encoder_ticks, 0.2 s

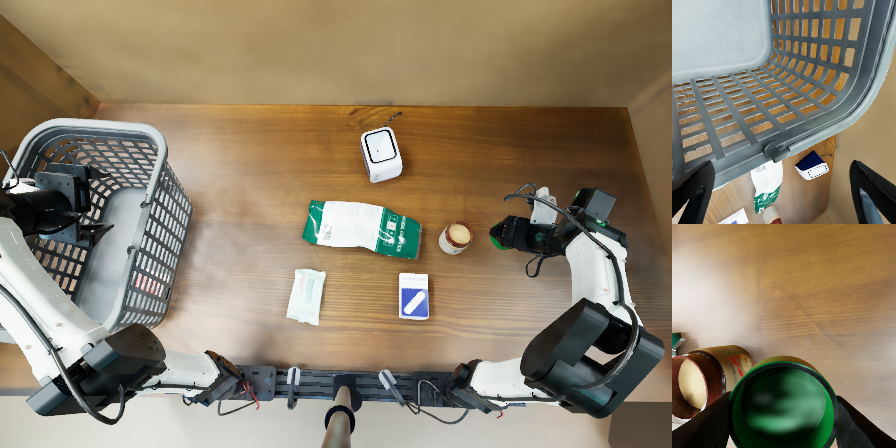R joints -30 97 66 -46 -22 -18, 334 -370 102, 38 22 -90, -10 -96 -28, 67. L joints 43 97 117 -91 26 -44, 299 426 328, 52 -13 -84, 84 -11 54, 85. Camera 55 7 898, 35 2 -94, 3 -100 -1
1704,3154,2802,1530,1795,1838,67,2532,3156,3382,1012,2345,1547,85

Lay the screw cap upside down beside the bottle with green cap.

1715,3166,2786,1582,1856,1822,62,2561,3171,3319,1029,2295,1623,84
